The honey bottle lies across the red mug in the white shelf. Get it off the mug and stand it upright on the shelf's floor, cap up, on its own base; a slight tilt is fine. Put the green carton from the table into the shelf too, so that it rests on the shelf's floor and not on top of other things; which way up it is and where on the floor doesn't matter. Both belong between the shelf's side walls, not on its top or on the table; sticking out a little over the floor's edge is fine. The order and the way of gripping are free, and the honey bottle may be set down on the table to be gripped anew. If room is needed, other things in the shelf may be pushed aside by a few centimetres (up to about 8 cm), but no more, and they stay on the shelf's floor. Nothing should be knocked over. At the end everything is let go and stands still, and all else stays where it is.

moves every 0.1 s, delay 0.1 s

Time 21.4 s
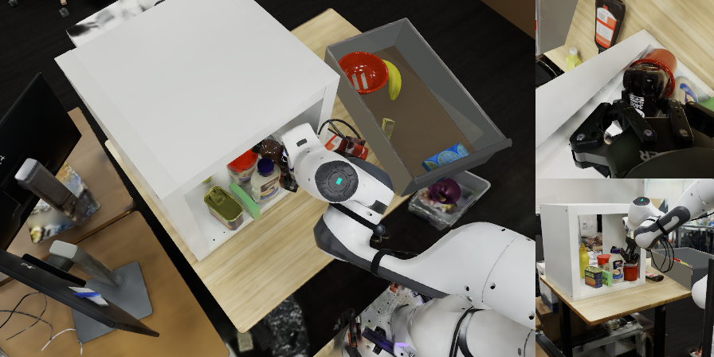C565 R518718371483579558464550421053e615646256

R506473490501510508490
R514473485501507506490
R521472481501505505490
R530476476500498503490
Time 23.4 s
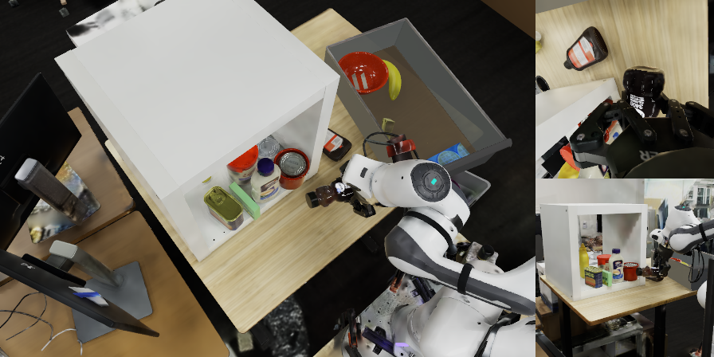C565 R551736356474590536534543417053e651662250

R501519510502480493490e503492526
R498516511502484496490e500491525
R496513511503486497490
R496513511503487498490
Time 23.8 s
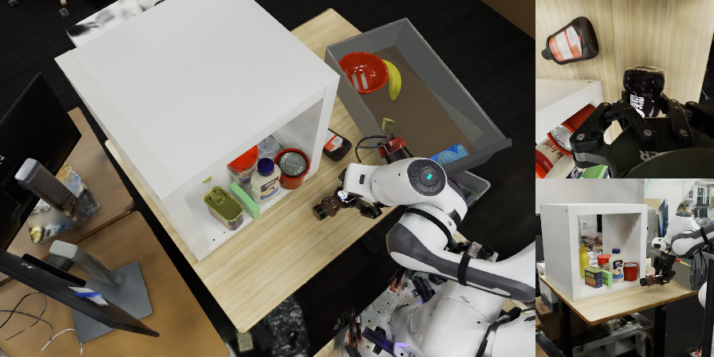C565 R554745356476593529554538425053e652660256

R497511511503489498490
R496507511503491499490
R495504512503493500490
R494503511503495501490
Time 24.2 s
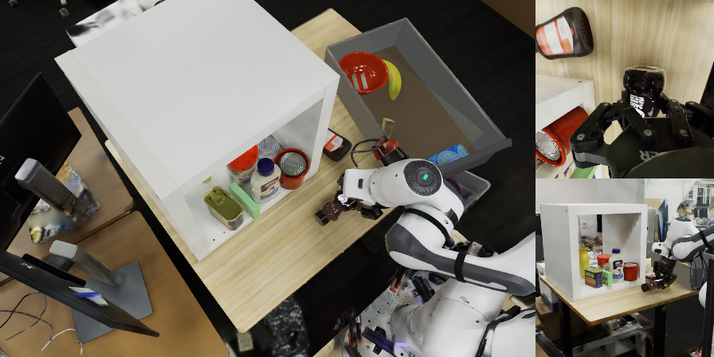C565 R555750356477593527560536429053e651658259

R494503511503495501490
R494503511503496501490e499495514
R494503511503496501490e499496514
R494501510503496502490
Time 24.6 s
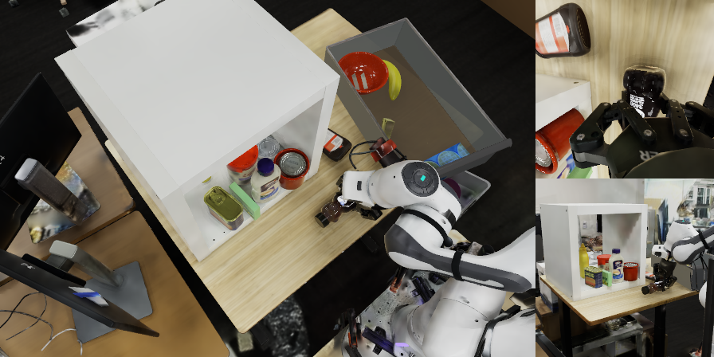C565 R555753357478594527562535430053e651657260

R493499509502497502490
R494498508502498502490
R495498508
R495498508
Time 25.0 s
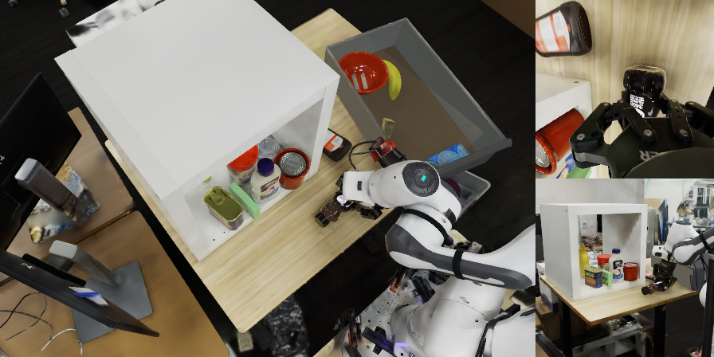C565 R555753357477593528563536431053e651657262

R495498508
R496498507
R497498505
R498498504
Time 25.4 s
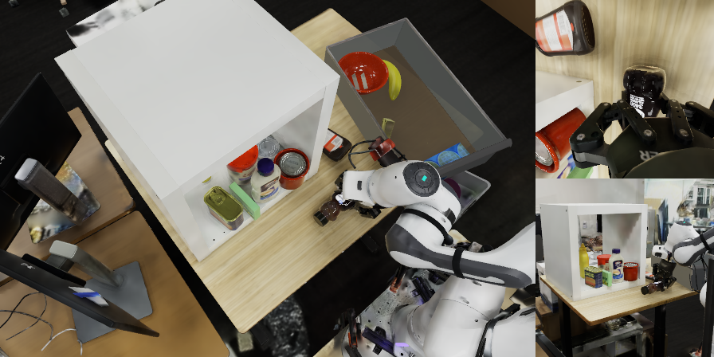C565 R554753358475592528563538432053e651657263

R499498504
R500498503
R500498502
R501499502
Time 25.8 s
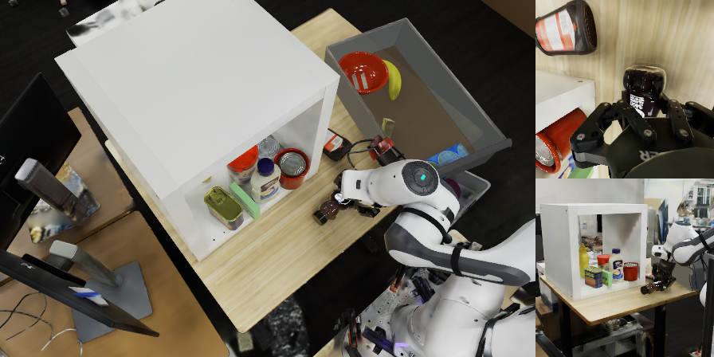C565 R554753359475593528563538432053e651657263

R501499501
hold
hold
hold
R500499500500500500536
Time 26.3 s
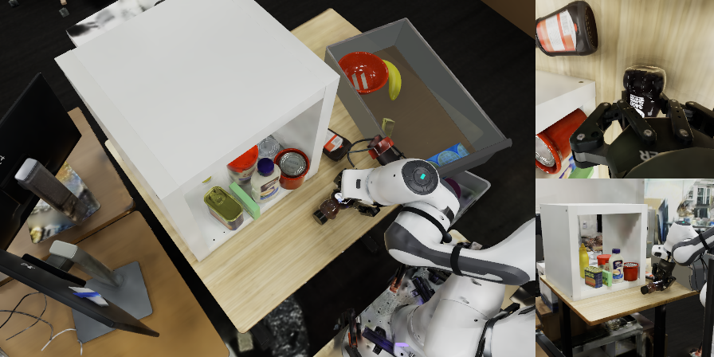C565 R554753359475593529563538432053e650656263

R500499500500500500536
R501497497502501495536
R501497493504502491527
R501497488505504484518
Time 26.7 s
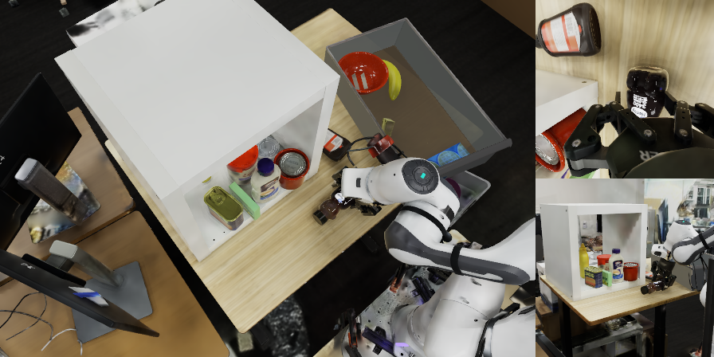C565 R553751360476592530565538434080e649656263

R503498486507507480508
R503499488508508477500
R503501491509509476500e466481503
R503503493509510475500e459478510
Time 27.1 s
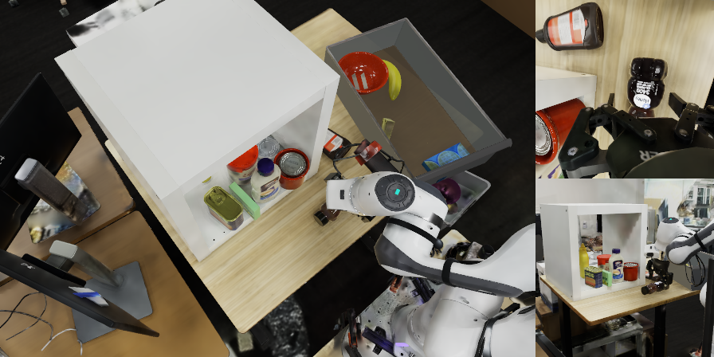C565 R552749356495592538570531435088e644653261

R500504495509510475500
R497505495510510475500
R495505495510510474500
R494507495510510474500
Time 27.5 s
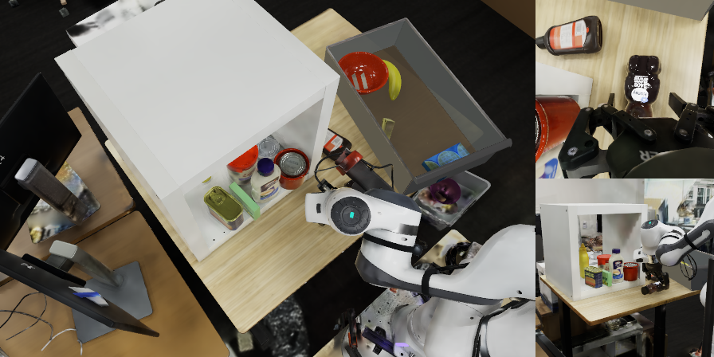C565 R551748354518586547572521433088e633648264

R494507495510510475500
R493508495511509475500
R494508495511509475500
R496507496509508482500
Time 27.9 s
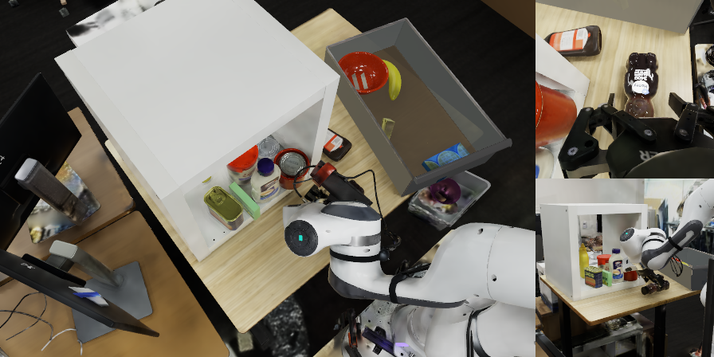C565 R550749353538577552572511431088e620644269

R496508496508507483500
R498507496508507483500
R499505495508507485500
R498505493509507485500
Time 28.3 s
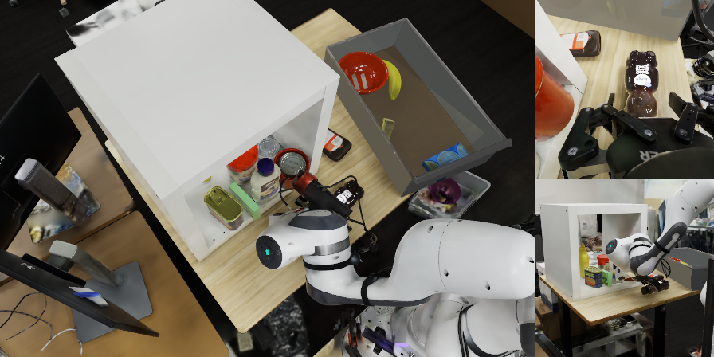C565 R548751352553565555570503429088e605642276

R498506493509506485500
R499504494508505488500
R500503495506504492500
R502501497505504495500
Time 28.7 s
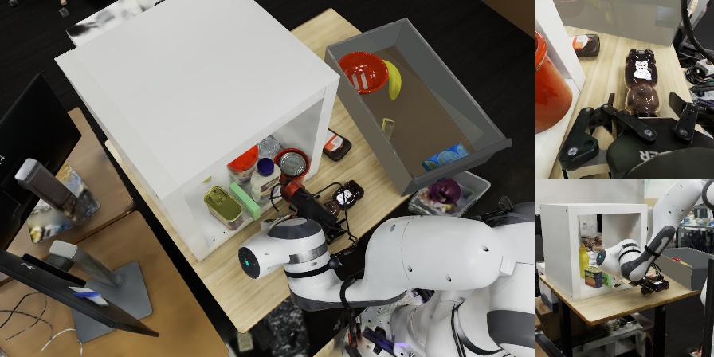C565 R546753351561556556568499427088e596643280

R504498497504503497500
R505497496504503498500
R505497496504503498500
R504499496503502499500
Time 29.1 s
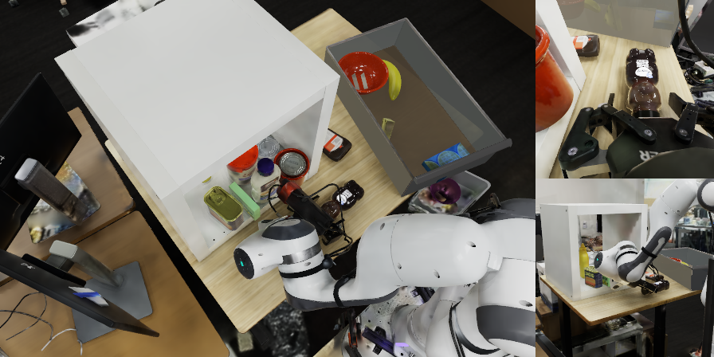C565 R546753351563554556567498426088e593643281

R502500497
R502501499
hold
hold
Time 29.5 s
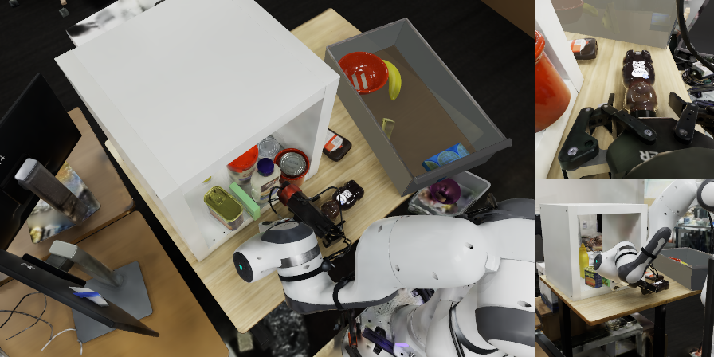C565 R547752350564552556566499425088e593643281

hold
hold
R500500501500501500460
R500501502500503500460
R500501502500503500460
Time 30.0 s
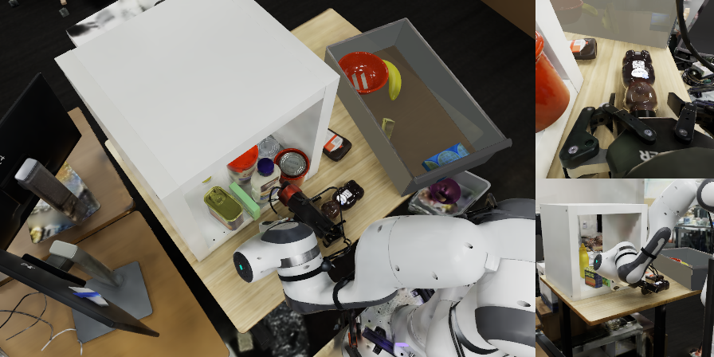C565 R547752350565552556566500424074e593643282

R500501502499502500460
R499501501499501500460
R499501500499501500460
R500496500496501504460
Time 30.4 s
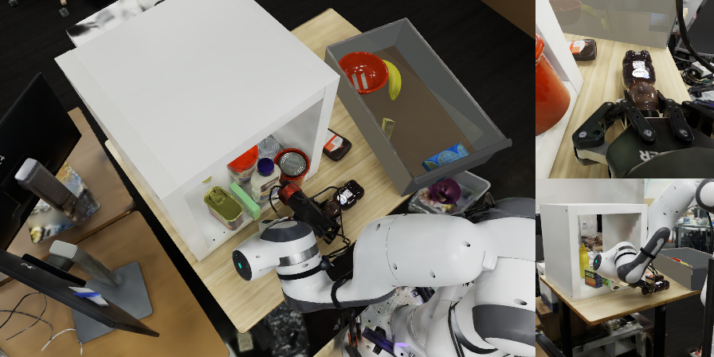C565 R547752350565552555565500424045e593643282

R501492501492501508460
R502486502487501514460
R504481503482500519490
R506477503480499522490
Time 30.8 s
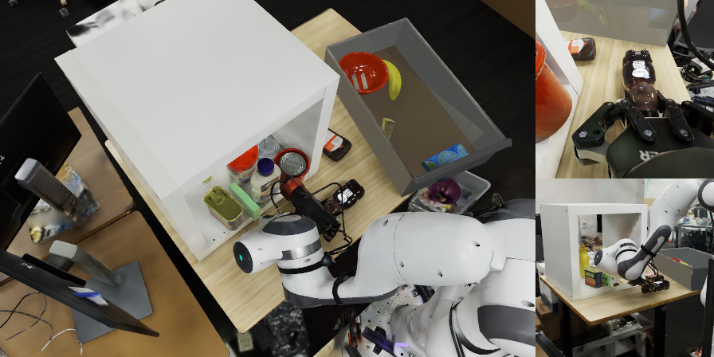C565 R547751351563558551563500422045e596643281

R509475503480498524490
R511476502480497524490
R512476502481496524490
R512478502481495524490
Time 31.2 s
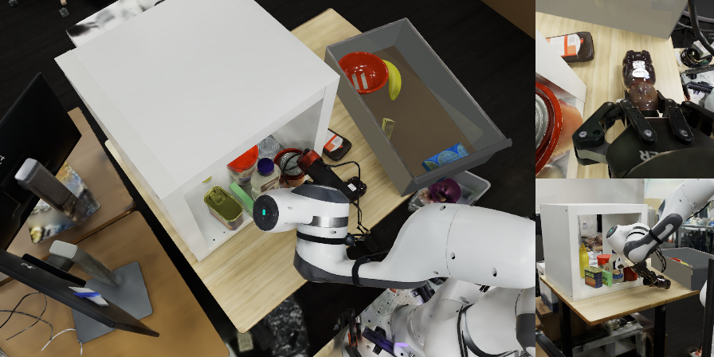C565 R549745354550578536561498421045e610642275

R512479503482495525490
R510481503483495524490
R509483504484496523490
R506486503487496521490
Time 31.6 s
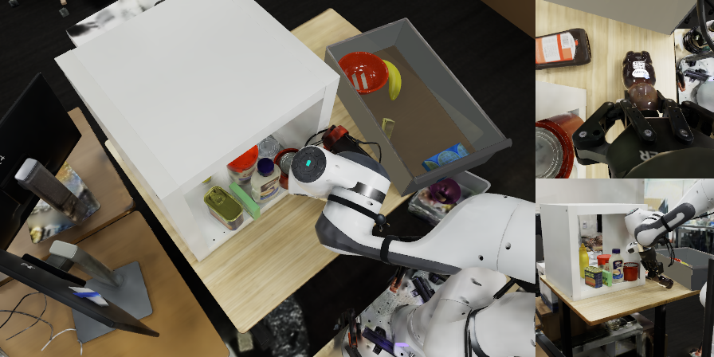C565 R553740356533592521561496421045e622644271

R504488503489496519490
R500488502490495517490
R498486501491496517490
R493483499490496518490
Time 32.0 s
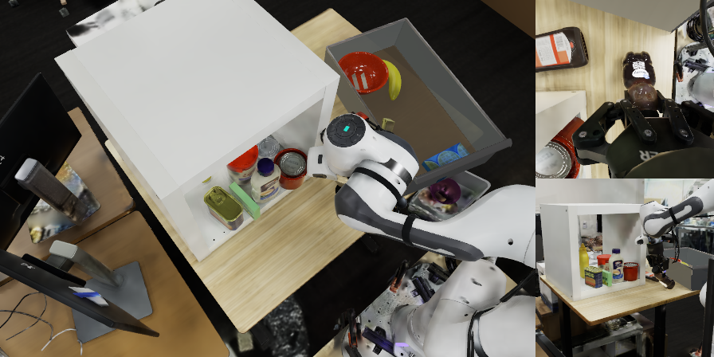C565 R557737357517598508561496421045e629646270

R490480498489497520490
R481475493488498522490
R474471488487499524490
R464470480487501524490
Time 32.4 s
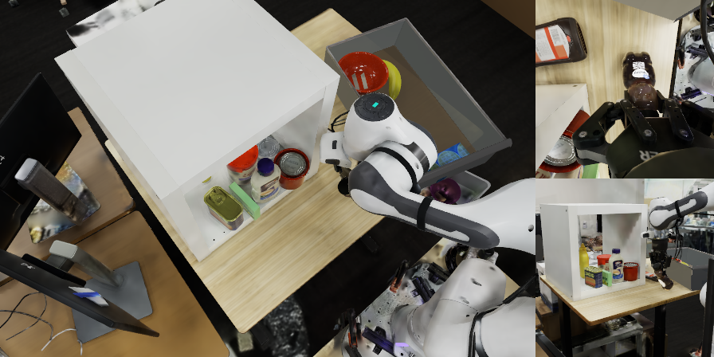C565 R554734356500600496560497420045e633647270

R459469475487501524490
R465474477490501519490
R464476476491502518490
R462477475491504518490
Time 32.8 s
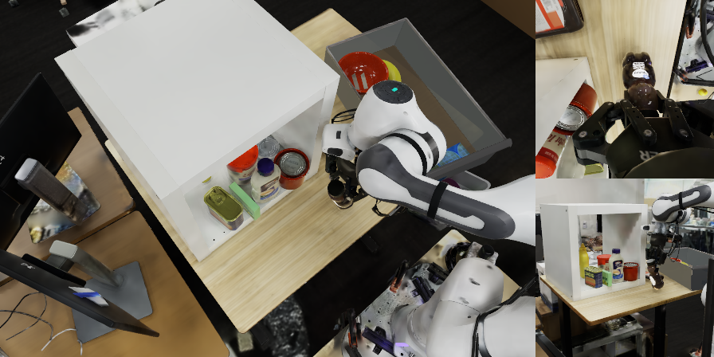C565 R546729350484598486557498418045e636648271

R458477474491506518490
R455478473493508517490
R453481473495510516490
R452483471495511516490
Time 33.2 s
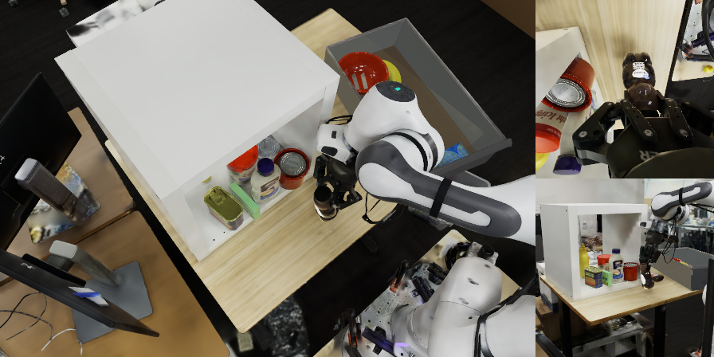C565 R535725343472594479553497415045e638648272

R464486477497508513490
R464487477498508511490
R462487476498510511490
R456487473498511512490
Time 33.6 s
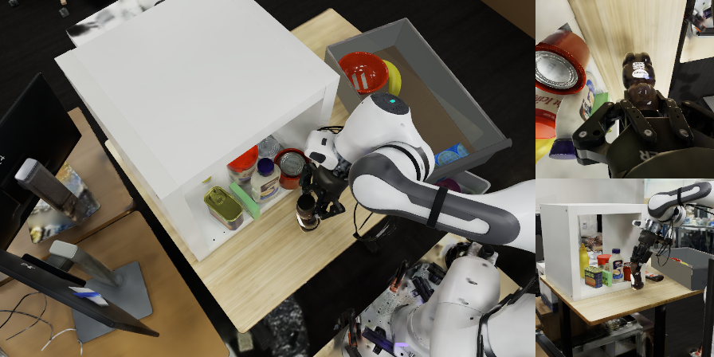C565 R524724337463590479545497411045e639649273

R465488478498509510490
R464488479499509509490
R461488481499509509490
R455488479499510509490
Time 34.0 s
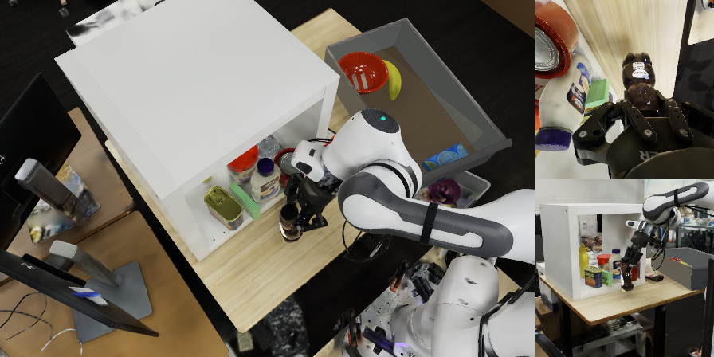C565 R513723330456588481536498407045e638648273

R463490483499508508490
R461491486499508507490
R457491489499508507490
R451490488499509507490
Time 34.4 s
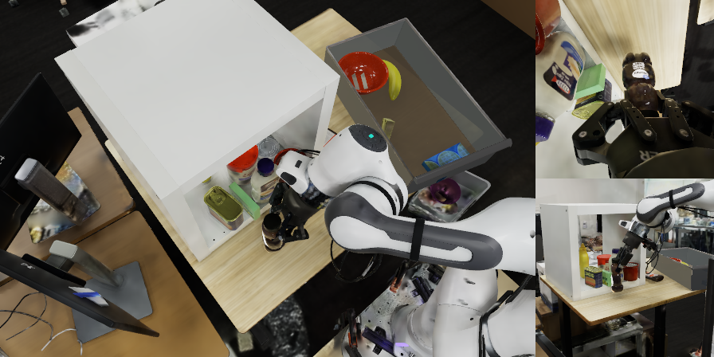C565 R503723324452586483529498404045e634647274

R459490491500507506490
R459489494500506505490
R460487497500505505490
R461486499500505505490
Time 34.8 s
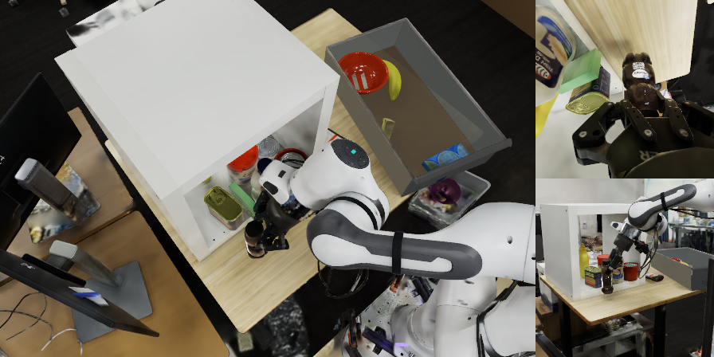C565 R493724321450585486524498403045e629645275

R463486499500504505490
R469487500500503505490
R472487501500503505490
R475486501500503505490
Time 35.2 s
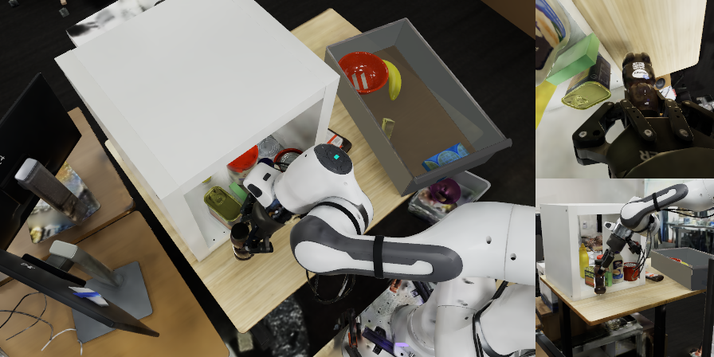C565 R486724320449585487521498402045e623644277

R477485501500503505490
R478485501500502505490
R479485501500502506490
R479486501501502506490
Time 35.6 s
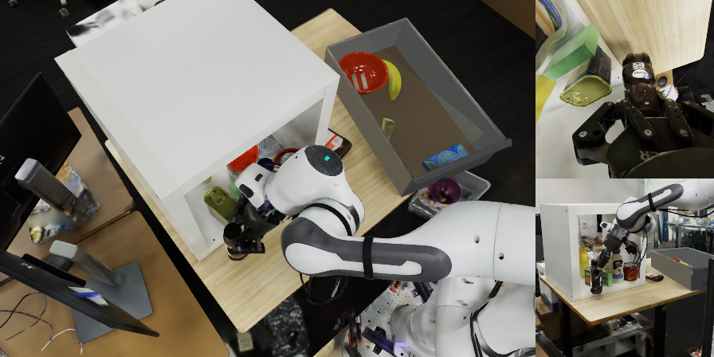C565 R482724320449585488520498402045e620643278

R481486500501502505490
R484486500500502505490
R486486501500502505490
R488485502500501505490
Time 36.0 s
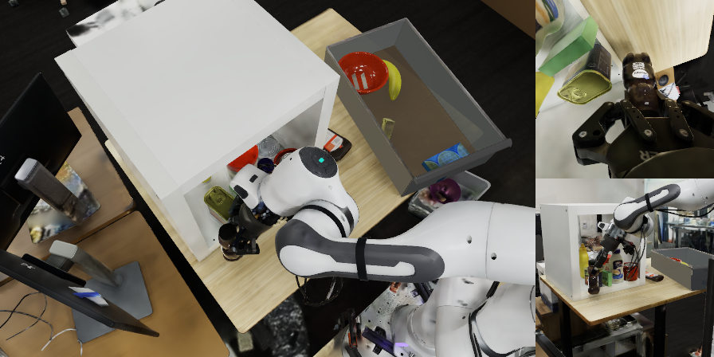C565 R480724320449585488519498402045e618643278

R490485502501501505490
R490485501501501505490
R491486501501501505490
R492488500500501504490
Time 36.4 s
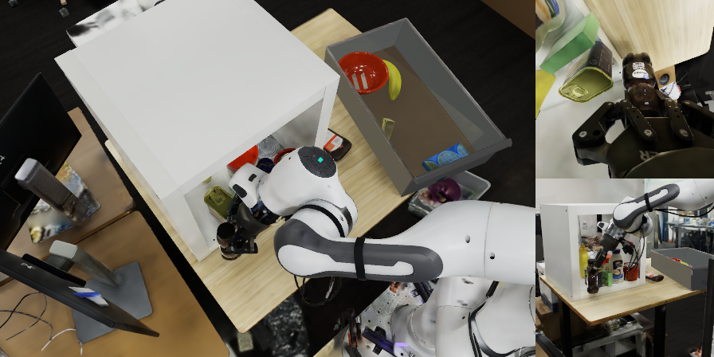C565 R479722320447584489519499402045e617643278

R496492500500501503490
R498495500
hold
hold
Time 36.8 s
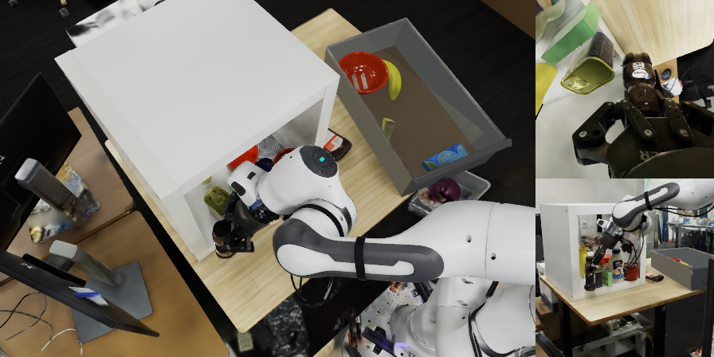C565 R477720320445583489518499402045e618643278

R502500499
R502500499
R502500499
R502500499
R502500499
R502501499
R502501499
R502502499
R502502499
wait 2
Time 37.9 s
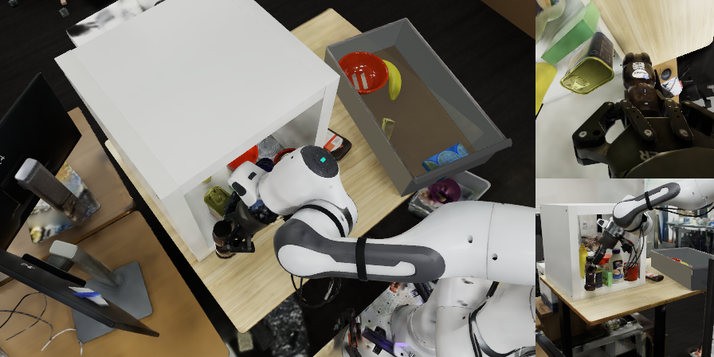C565 R477720320445583489518499402045e618643278

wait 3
R498500503
R496501505
R495502506500501499490
R493503508
R491504510499501498490
R490504511
R488504513499501497490
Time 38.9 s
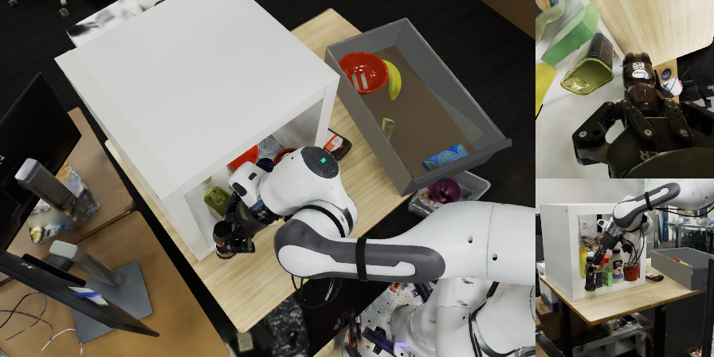C565 R477721320445583489518499402045e617643279

R487503515499501497490
R488502514499501497490
R488503514499501497490
R488503514499501497490
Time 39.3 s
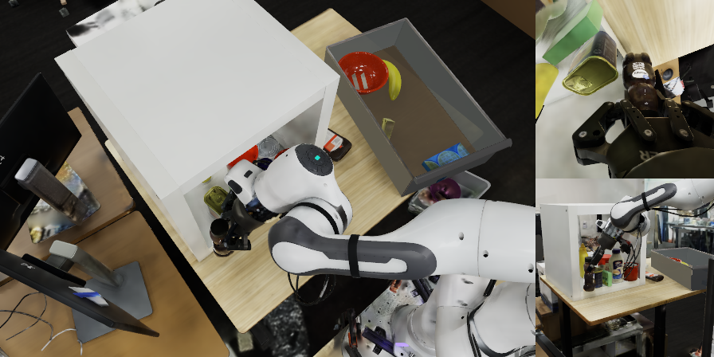C565 R475721322446583490517499401045e615642279

R489503513499501497490
R489502514499500497490
R489502514499500496490
R490502514498499496490
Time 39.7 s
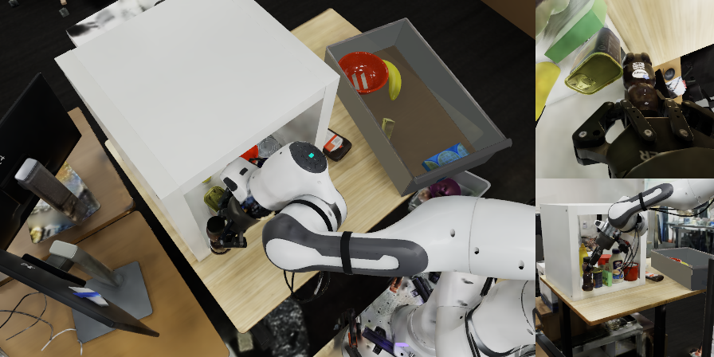C565 R473722324446584490516499401045e612642280

R491502514499499497490
R491502515
R492503514
R492503514500499498490
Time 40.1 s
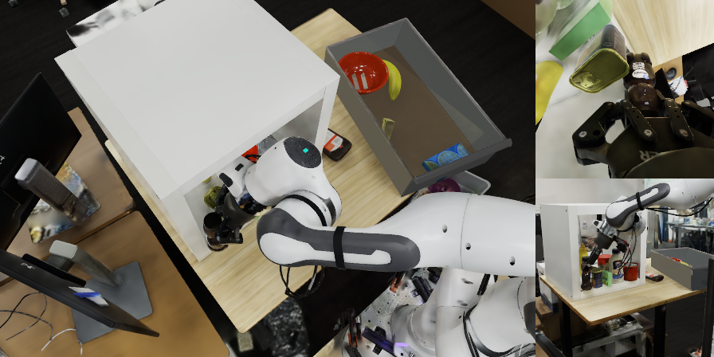C565 R472722326446584490516498401045e610642281

R491502515500500499490
R492502514
R491503514500500500490
R490505515
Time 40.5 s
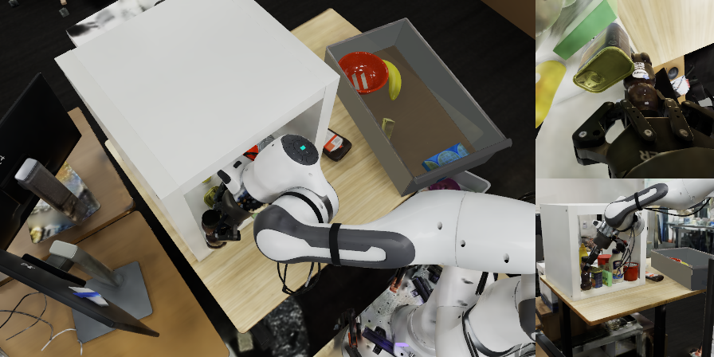C565 R471722328446584490514498401045e608642282

R491505513
R492507512
R493509511
R494509510
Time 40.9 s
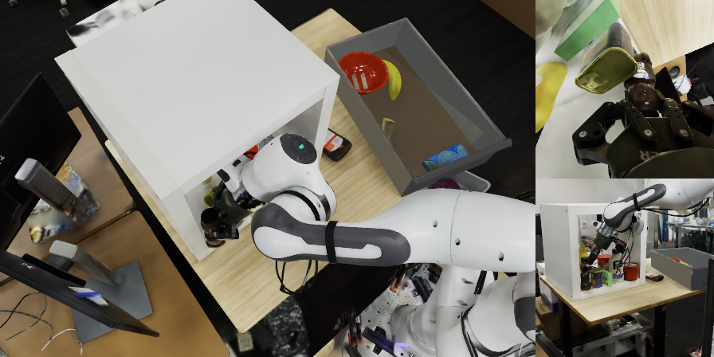C565 R470723328446584490513497401045e607642282

R494507510
R495506509
R495506509
R495506509
R496506509
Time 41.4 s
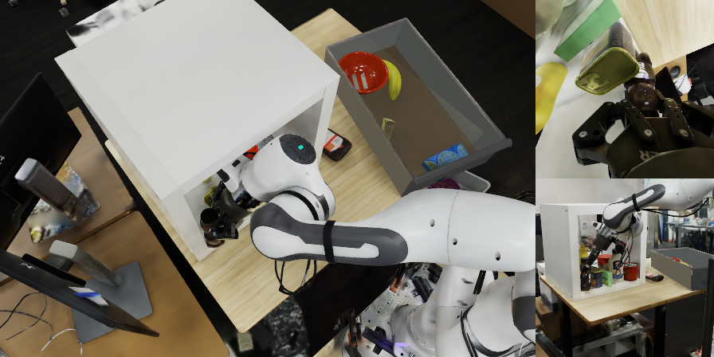C565 R469724329446583490513497401045e606642282

R496506508
R497506506
R498506503
R500500500500500500490
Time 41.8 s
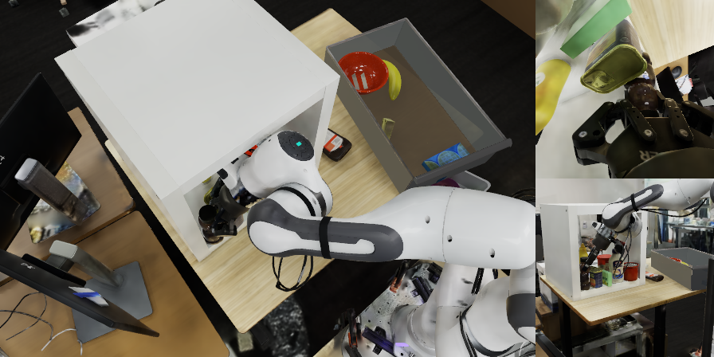C565 R468724331446583491515499401045e605642283

R500500500
hold
hold
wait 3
R501500499500500500514
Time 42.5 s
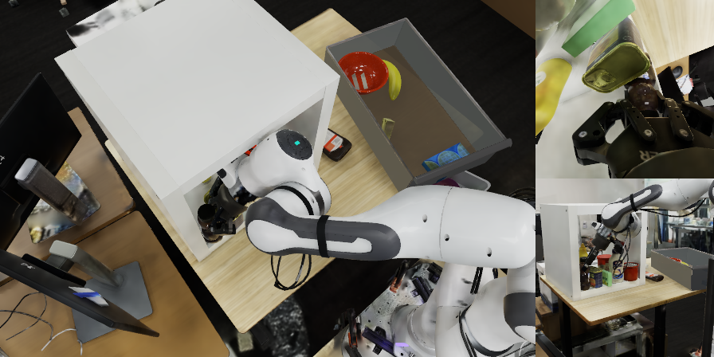C565 R468724331445583491515499401045e604642283

R501500499500500500512
R501500499500500500512
R501499499500500500506
R507495499
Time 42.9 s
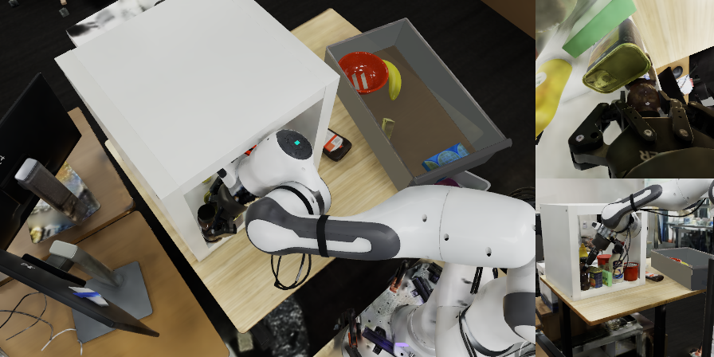C565 R468724332446583491514498401057e604642283

R512492499499500501500
R521490500
R530490499
R540493493
